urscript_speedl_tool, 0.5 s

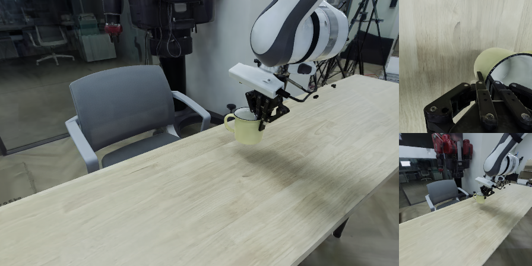R 168 328 600, -8 99 11, -62 -13 78, 10. Camera 448, -1 50 86, 100 2 0

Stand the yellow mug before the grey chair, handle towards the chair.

speedl(in_tool([0.124, 0.055, 0.015, 0.00, -0.08, 0.46]), a=5)
rq_move(255)
